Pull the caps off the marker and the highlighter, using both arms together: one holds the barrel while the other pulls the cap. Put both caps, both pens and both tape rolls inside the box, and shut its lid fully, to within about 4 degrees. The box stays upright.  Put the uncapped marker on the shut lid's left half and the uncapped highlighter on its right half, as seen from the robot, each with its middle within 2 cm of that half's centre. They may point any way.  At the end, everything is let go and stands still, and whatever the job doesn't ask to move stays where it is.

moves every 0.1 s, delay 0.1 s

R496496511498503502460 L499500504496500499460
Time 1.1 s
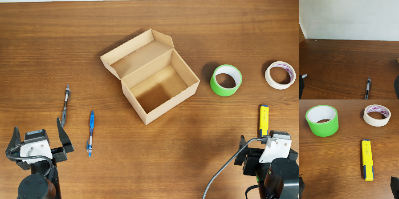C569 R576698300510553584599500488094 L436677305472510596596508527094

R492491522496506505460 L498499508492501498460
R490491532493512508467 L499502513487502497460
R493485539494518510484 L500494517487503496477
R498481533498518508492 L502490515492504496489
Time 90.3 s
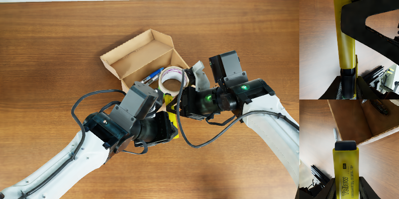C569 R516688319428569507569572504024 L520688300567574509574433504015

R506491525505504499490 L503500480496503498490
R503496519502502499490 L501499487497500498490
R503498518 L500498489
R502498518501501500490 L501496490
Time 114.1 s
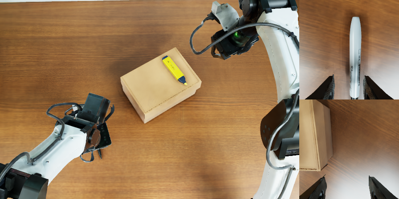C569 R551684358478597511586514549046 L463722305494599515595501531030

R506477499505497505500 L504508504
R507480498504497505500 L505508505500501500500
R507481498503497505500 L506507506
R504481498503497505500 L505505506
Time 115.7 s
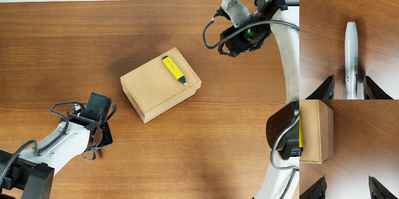C569 R554678357472595512583518553046 L463725307493599515595502531030

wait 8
R500502499
hold
hold
hold
R500502499 L500500499500500499470
L500500499500500499470
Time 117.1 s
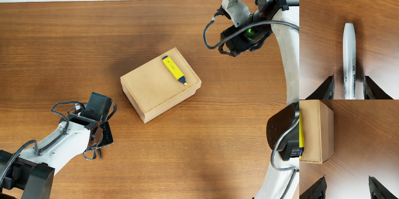C569 R554677357472595513583517553046 L463725307493599515595502531031

L500500499500500499490
L499500499500500500491
L499500499500500500491
L500492503501500500491
L501484506502500499491
L505465508503500499491
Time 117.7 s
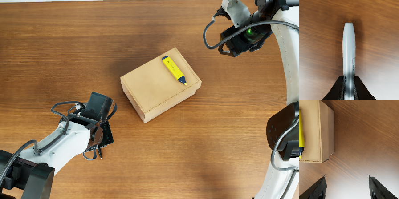C569 R554678357472595513583517553046 L464725307494599515595501530010

L508449510504500499491
L521443521505498498491
L531446530504495498491
L538453535503492499491
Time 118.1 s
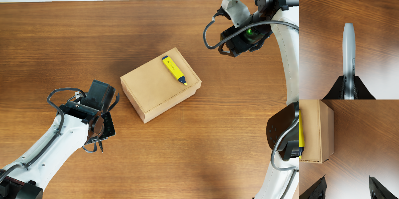C569 R554678357472595513583517553046 L468709311495599516595500530010

L538461535501489500491
L534472531500489501491
L528477530501489501491
L524481527500490502491
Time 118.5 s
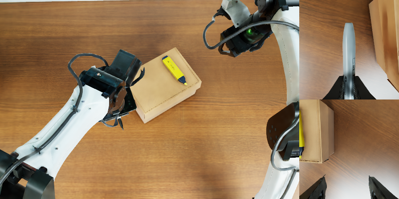C569 R554678357472595513583517553046 L482695322497599517593497536010

L514489518500492503491
L516491519501493503491
L518491520500493503491
L525488527501492503491
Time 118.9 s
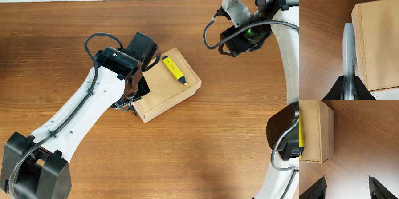C569 R554678357472595513583517553046 L490690329497599516590496543010

L516494519501494503491
L517499520501494503491
L518502521500493504491
L519504523500494504491
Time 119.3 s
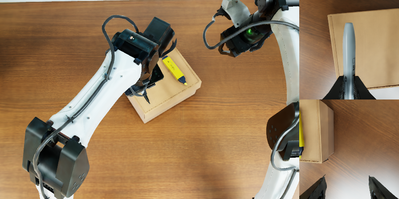C569 R554678357472595513583517553046 L496687335496599516588496547010

L510516512499495504491
L500521504498497505491
L495523499498498505491
L495525498498498506491
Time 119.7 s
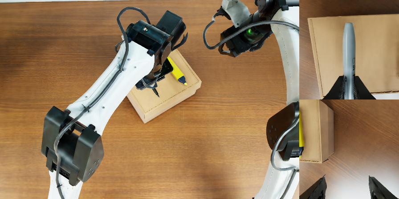C569 R554678357472595513583517553046 L502688340496599515586496551010

L493526496496499506491
L494522497497499506491
L494521499498499506491
L494522500498499505491
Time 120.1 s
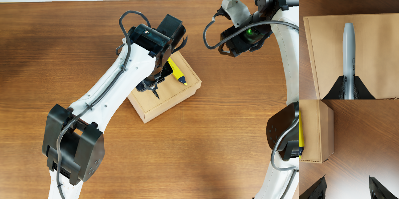C569 R554678357472595513583517553046 L502692340495599514586497551010

L493522500499499505491
L492522500499499505491
L491520500498499505491
L491515500498499505491
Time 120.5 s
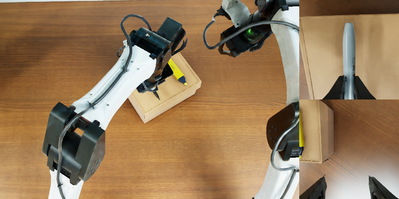C569 R554678357472595513583517553046 L503695341495599515586496552010

L491514499498499505491
L492514499498499505491
L492513499498499505491
L492513499498499505491
L492513499498499505491
L493512499499499505491
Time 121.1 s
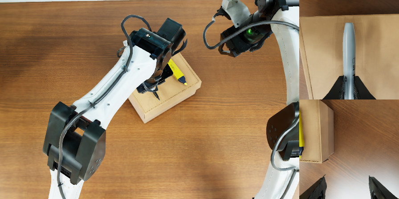C569 R554678357472595513583517553046 L502696341494599514586498552010

L495507499499499503491
L497502500
hold
hold
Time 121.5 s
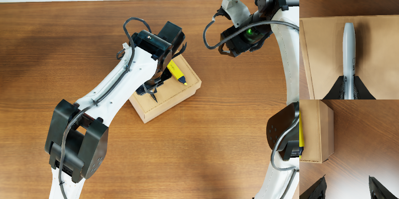C569 R554678357472595513583517553046 L501699340491599513585501552010

hold
L501497501501500500539
L501495502501500499539
L502482503502500499526
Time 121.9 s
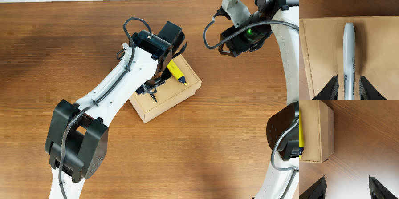C569 R554678357472595513583517553046 L501699340491599513585501552035

L502469503
L491465499503500498500
L480469494504500497500
L469472486503499498500
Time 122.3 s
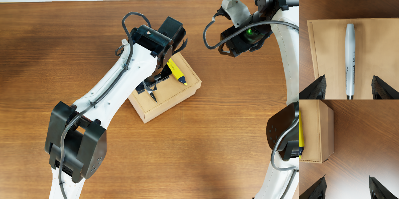C569 R554678357472595513583517553046 L500695340490599512585502553048

L462468485506500496500
L462469486508501495500
L461473483508502495500
L474479488506503496500
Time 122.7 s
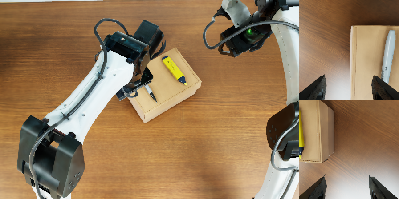C569 R554678357472595513583517553046 L487690334490598515583500555048

L475481487506503496500
L473482486506503495500
L467481482506503495500
L477480488506503494500
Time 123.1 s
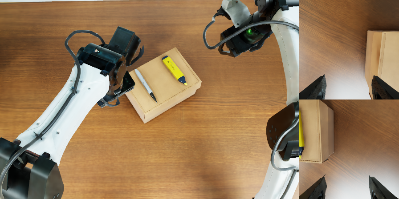C569 R554678357472595513583517553046 L478688330491598518583497556048

L483482489506504495500
L486487490504504495500
L485487489504504495500
L488486492505504495500
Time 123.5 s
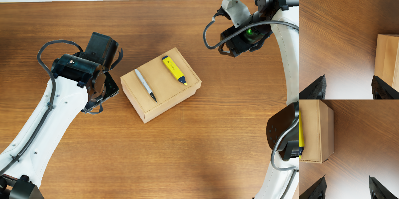C569 R554678357472595513583517553046 L468685326493597522583493556048

L491486493505504495500
L496488495504504495500
L494486495505504495500
L491482494506504495500
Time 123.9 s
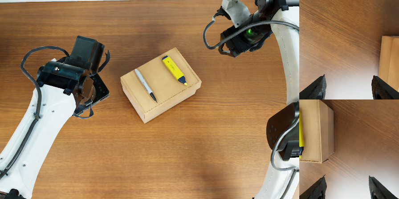C569 R554678357472595513583517553046 L464684324495597524583490555048

L494482495506504495500
L499485497505504495500
L504490498503504496500
L504492499502503496500
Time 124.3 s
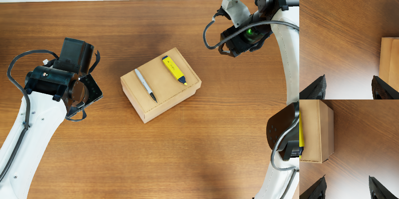C569 R554678357472595513583517553046 L461681323497596527583487554048

L504492499503503497500
L503492499503503497500
L503492499503502497500
L502494500502501498500
